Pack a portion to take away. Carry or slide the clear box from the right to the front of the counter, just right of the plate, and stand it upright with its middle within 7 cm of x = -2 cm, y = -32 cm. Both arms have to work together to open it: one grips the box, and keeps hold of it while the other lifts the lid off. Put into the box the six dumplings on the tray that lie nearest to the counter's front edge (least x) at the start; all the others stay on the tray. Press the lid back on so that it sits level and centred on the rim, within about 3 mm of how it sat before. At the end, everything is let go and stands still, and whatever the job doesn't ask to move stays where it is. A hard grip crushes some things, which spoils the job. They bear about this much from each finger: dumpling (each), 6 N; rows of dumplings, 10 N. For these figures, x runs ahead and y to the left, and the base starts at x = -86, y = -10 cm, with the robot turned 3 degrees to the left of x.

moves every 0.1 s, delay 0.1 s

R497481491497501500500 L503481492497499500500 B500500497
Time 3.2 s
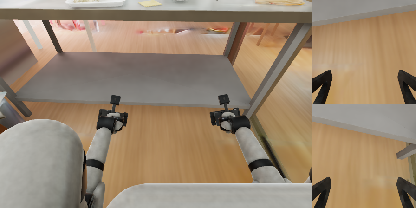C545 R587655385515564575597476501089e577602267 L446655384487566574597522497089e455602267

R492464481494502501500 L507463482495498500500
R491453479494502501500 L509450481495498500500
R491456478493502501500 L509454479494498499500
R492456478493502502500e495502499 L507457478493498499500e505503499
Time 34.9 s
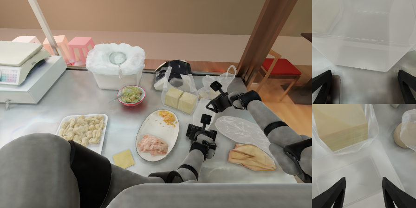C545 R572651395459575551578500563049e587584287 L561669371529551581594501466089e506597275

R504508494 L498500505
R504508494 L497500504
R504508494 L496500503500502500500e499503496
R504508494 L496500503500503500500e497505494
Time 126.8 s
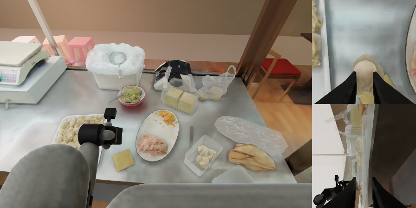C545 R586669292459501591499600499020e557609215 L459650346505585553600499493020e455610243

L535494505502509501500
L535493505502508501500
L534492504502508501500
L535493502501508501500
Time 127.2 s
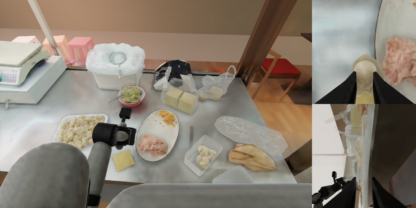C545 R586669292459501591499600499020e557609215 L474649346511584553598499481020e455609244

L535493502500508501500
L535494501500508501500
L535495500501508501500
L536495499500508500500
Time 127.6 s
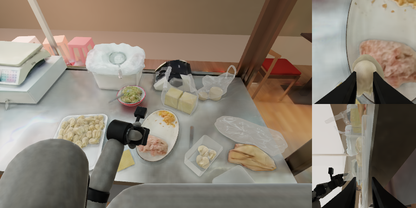C545 R586669292459501591499600499020e557609215 L486647346516584551596500471020e456609247

L535495500500508500500
L535494501501508501500
L536494500501508501500
L536494498500508500500
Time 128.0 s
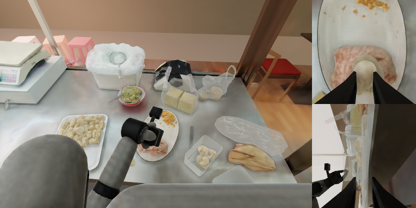C545 R586669292459501591499600499020e557609215 L502647344522585548591500458020e459609251

L535494497500508500500e514500509
L535495495500509501500e515500508
L539496492500509500500
L537496491501508502500
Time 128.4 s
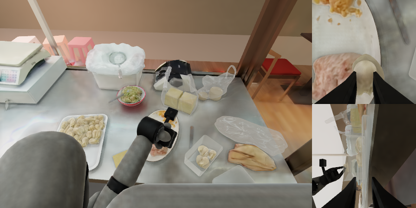C545 R586669292459501591499600499020e557609215 L514646342525586545586501450020e463609254

L535495490501508505500
L533495488501507506500
L532495488502507506500
L532496486502507506500
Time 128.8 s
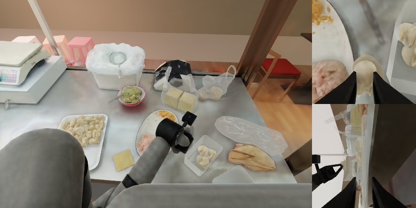C545 R586669292459501591499600499020e557609215 L528646336525587542580506440020e468609257

L530496486501507506500e522500502
L519495493501504504500e517500499
L519496492500504501500
L520499489500505502500
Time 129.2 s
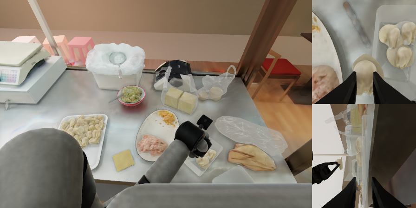C545 R586669292459501591499600499020e557609215 L537644333521588542575513435020e475608258

L519499489500505503500
L515496495502503503500
L511499496502502502500
L509501496501502501500
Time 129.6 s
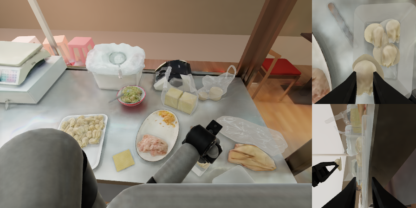C545 R586669292459501591499600499020e557609215 L543645328520589540571515431020e478608259

L508501498e509500496
L509501497501502501500e509500495
L511502495
L511502494500502500500
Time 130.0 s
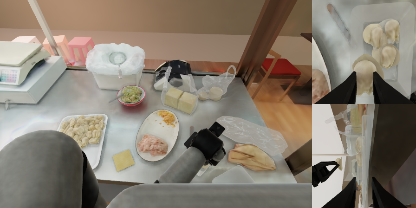C545 R586669292459501591499600499020e557609215 L545646327518589541569518430020e480608258

L508500497
L506498498
L504497501
L504497501
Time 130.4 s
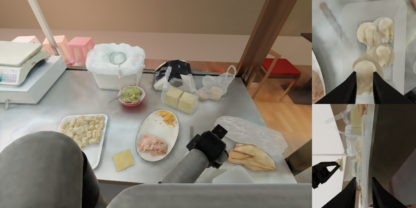C545 R586669292459501591499600499020e557609215 L546648326518590540569517429020e481608257

L504497501
L504497501
L504498501
L502499500
hold
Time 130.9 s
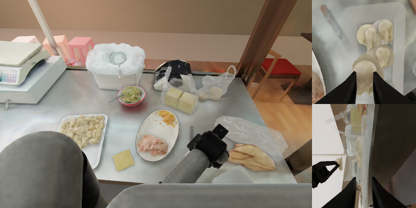C545 R586669292459501591499600499020e557609215 L547647326518589541568518429020e482608257

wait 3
L503512504500501500500
L506524508
L503519505
L498515506
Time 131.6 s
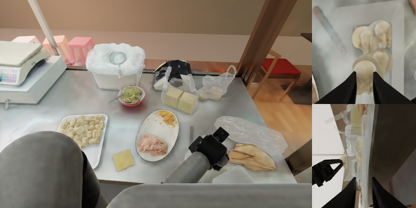C545 R586669292459501591499600499020e557609215 L549653327519589541567519428020e482608257

L499516505
L496517503
L497515501
L497513503
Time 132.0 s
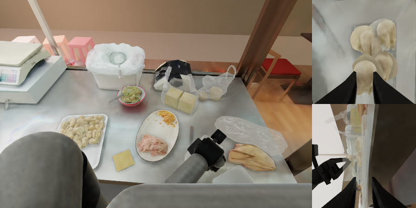C545 R586669292459501591499600499020e557609215 L549658329520589541567518428020e482608257

L496514501
L497511501
L496509502
L497508502
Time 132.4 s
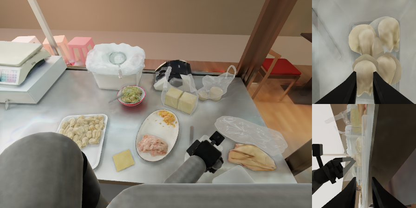C545 R586669292459501591499600499020e557609215 L549662329520589541567518428020e482609257

L497508502e504501495
L496509501e504501495
L498508499
L499503500499500500515
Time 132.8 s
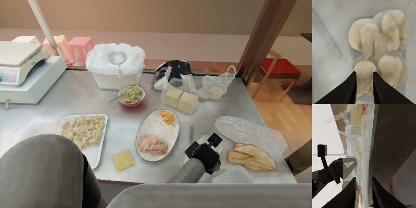C545 R586669292459501591499600499020e557609215 L548665329519589541567519428020e483609256

L499501501499500500515
L499501501499499500509
hold
L498501501
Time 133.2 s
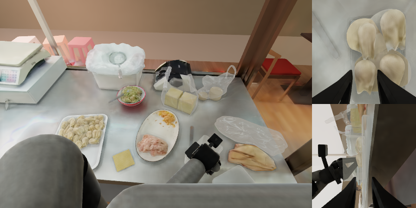C545 R586669292459501591499600499020e557609215 L548666329519589541567519428033e483609255

L498501501
hold
hold
hold
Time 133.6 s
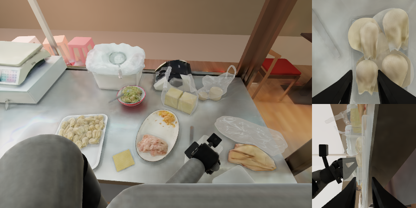C545 R586669292459501591499600499020e557609215 L547666330518589541567519429033e483609256

hold
L501488498
L503476497
L505468496
L506469495
L503467499
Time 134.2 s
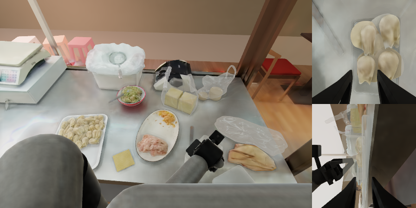C545 R586669292459501591499600499020e557609215 L548659328518590540568518429033e483609256

L502465500
L491470506502498497500
L480477510502496495500
L469490512502494495500
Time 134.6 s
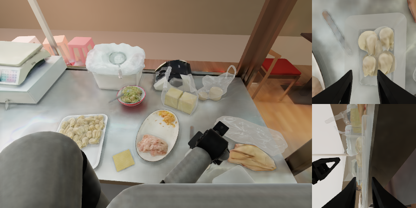C545 R586669292459501591499600499020e557609215 L547645329521588542570516430033e482608257

L464500513501493495500
L477501508501496496500
L478502507501496496500
L474500510502495493500
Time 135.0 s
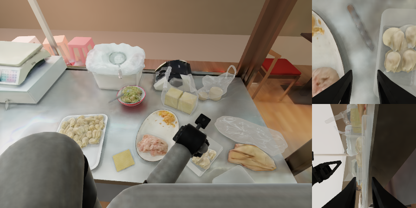C545 R586669292459501591499600499020e557609215 L535644335523586545577513437033e475609255

L475500510502495496500
L479501506501496496500
L476500509501495493500
L475499510502495496500
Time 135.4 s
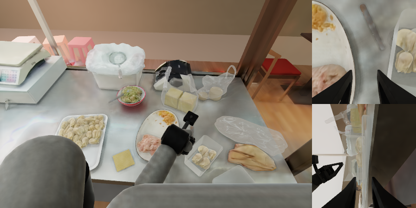C545 R586669292459501591499600499020e557609215 L526644339527583549582507443033e471610251

L478501505501496496500
L475500506501495493500
L475500508502495496500
L479500504501496498500e490499495
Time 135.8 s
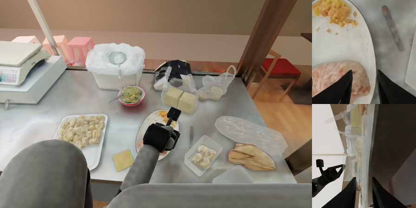C545 R586669292459501591499600499020e557609215 L514644344528580553587503450033e468611247

L475500505500495498500e490499496
L460499511501491501500
L464499508500492501500
L467500504499493500500
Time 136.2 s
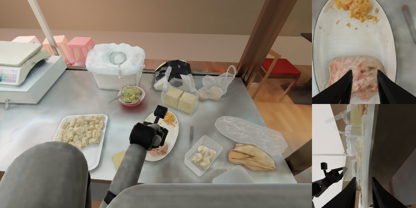C545 R586669292459501591499600499020e557609215 L502644347525580555591501458033e465611245

L466500503499493500500
L466501502498492501500
L466502501498492501500
L466501502499493500500
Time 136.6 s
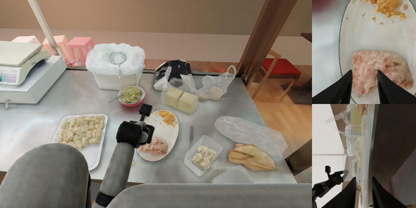C545 R586669292459501591499600499020e557609215 L488645349518581556595501469033e464611244

L466500501499493500500e492499499
L467500500498493500500
L464500500498492502500
L463500500499493502492
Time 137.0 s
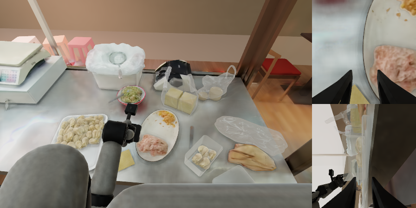C545 R586669292459501591499600499020e557609215 L471645349510582556598501481033e461611244

L466501498499495500492
L466501497498497500495
L466502496497498501500
L466503495497498501500
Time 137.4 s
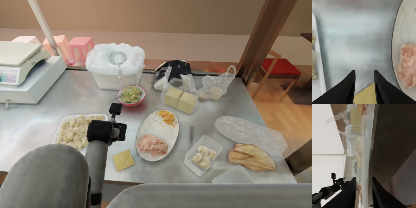C545 R586669292459501591499600499020e557609215 L459645349508583556599500486025e459611243

L465502495497497501500
L465501496498498501500
L465501495498498501500e478491498
L465502494498498501500e478491498
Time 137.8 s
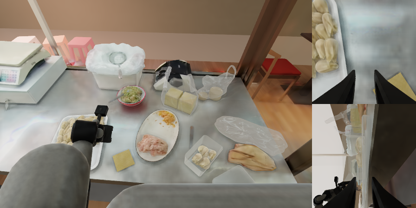C545 R586669292459501591499600499020e557609215 L445647347506585553600499490025e453609243

L463500495498498502500
L463500496498498502500
L465500496498498501500
L465500496498498501500
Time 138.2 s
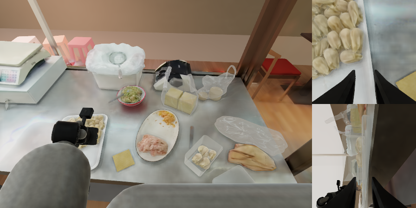C545 R586669292459501591499600499020e557609215 L430648344503587550600499494025e446606242

L465500496498498501500
L465500497499498501500
L465499496499498501500
L465500496498498501500
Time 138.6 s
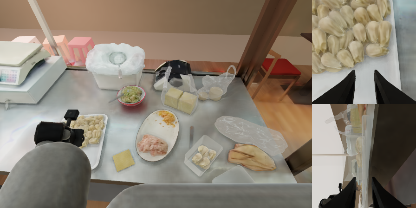C545 R586669292459501591499600499020e557609215 L416649341501588547600499499025e440603242

L465499496
L464499497499499501500
L464499496498498501500
L465499496498498501500
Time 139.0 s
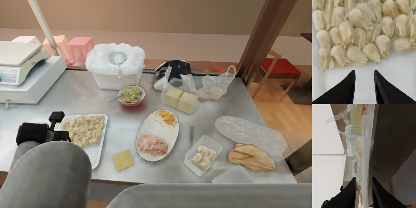C545 R586669292459501591499600499020e557609215 L402650339500589545600499502025e435599243

L464497497499498501500
L465502499498498501500
L468506501498498501500
L479502503
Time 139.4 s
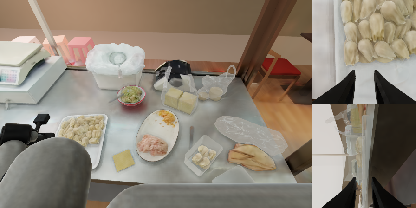C545 R586669292459501591499600499020e557609215 L386652337498591542600499507025e431595246

L491508506
L495514508
L494515507
L496507505
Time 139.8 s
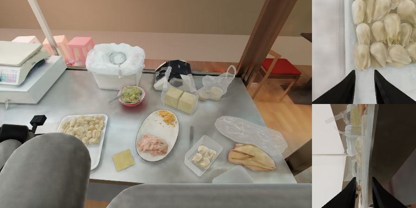C545 R586669292459501591499600499020e557609215 L383656338498591542600499506025e429594249

L498505505
L499506505
L500508505
L499507505
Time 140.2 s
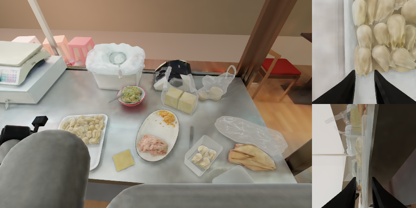C545 R586669292459501591499600499020e557609215 L383659340499591542600498506025e430593252

L498506505
L498506505
L499506505
L499503503
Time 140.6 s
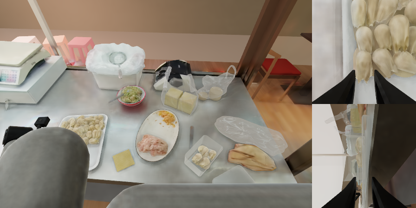C545 R586669292459501591499600499020e557609215 L382661341499591542600498506025e430593254

L499500502
L499500502
L499500502
hold
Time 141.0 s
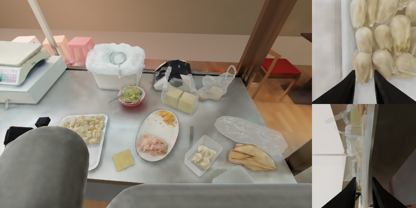C545 R586669292459501591499600499020e557609215 L382662342499591542600499506025e431593255

hold
hold
hold
L499502503500497501500
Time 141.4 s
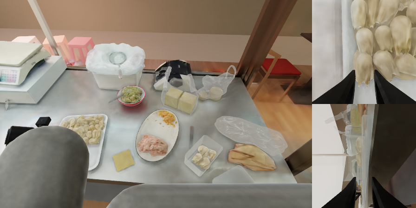C545 R586669292459501591499600499020e557609215 L382662342498591542600500506025e431593255

L498504506500495501500
L501509507500497500500
L501511507
L500509505
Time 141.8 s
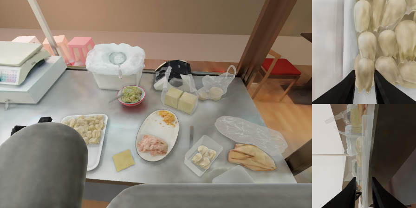C545 R586669292459501591499600499020e557609215 L382665344495591542599501510025e432594258

L500506505
L499502503
hold
hold
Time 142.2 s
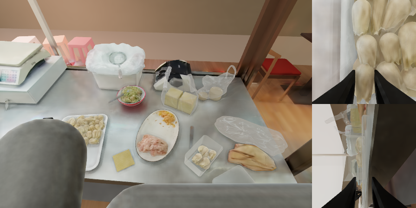C545 R586669292459501591499600499020e557609215 L382667345495591542599501510025e433593261

hold
L500500500500500500491
L500500500500500500491
L500500500500500500495
hold
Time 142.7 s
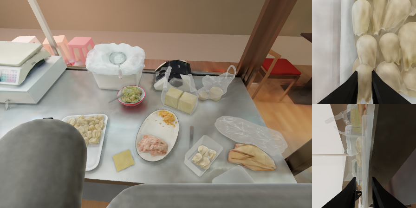C545 R586669292459501591499600499020e557609215 L382667345495591542599501510017e433593261

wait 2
L500490500
L500481500
L500476500
L497475498
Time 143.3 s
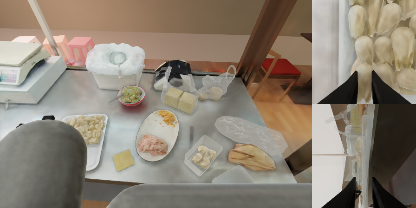C545 R586669292459501591499600499020e557609215 L382662347494590542600502509017e432593260

L499486497
L500497496
L501501496
L501500497
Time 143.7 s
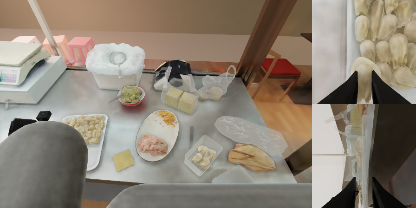C545 R586669292459501591499600499020e557609215 L382658347493590542600503509017e431593259

L501499498
L500498499
L499499498
hold
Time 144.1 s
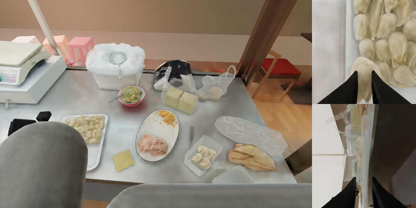C545 R586669292459501591499600499020e557609215 L382658347494590542600502509017e431593258

hold
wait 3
L512492500
L525484501
L533483503
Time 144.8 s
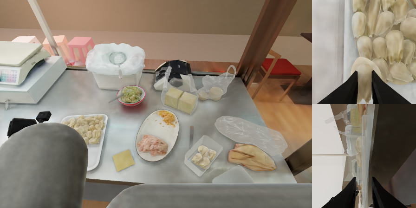C545 R586669292459501591499600499020e557609215 L385656346495591542600501510017e432594257

L533488502501501500500
L535495500501502500500
L535498500502502500500
L537499501502502500500
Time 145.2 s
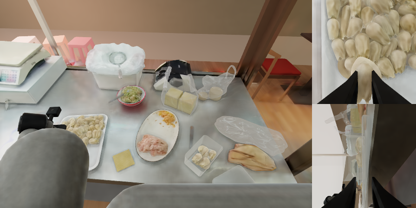C545 R586669292459501591499600499020e557609215 L398651347496590543600501508017e435597253

L537501501502503500500
L539501502502503500500
L538500501502503501500
L537499501502503501500
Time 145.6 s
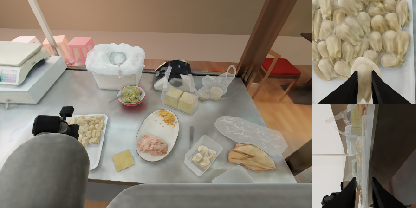C545 R586669292459501591499600499020e557609215 L412650347498589546600500504017e440602249

L536500501502503501500
L535500501502502501500
L537499501503502500500
L536498501503503500500
